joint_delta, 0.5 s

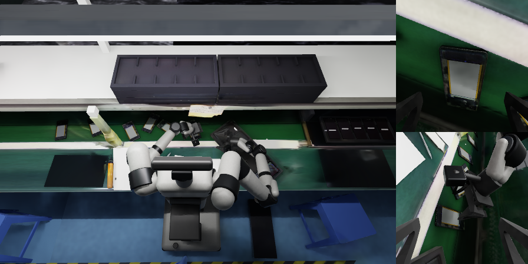R joints 26 52 11 -110 -13 -63 -46, 326 -165 193, 24 90 -36, 60 16 79, 89. L joints -4 15 -33 -98 -90 -34 -69, 439 -20 73, 24 -14 -96, -31 93 -22, 88. Camera -199 -39 1317, 46 -1 -89, -1 -100 1

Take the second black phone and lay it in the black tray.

R500500500500500500500499 L480419434603372544449501
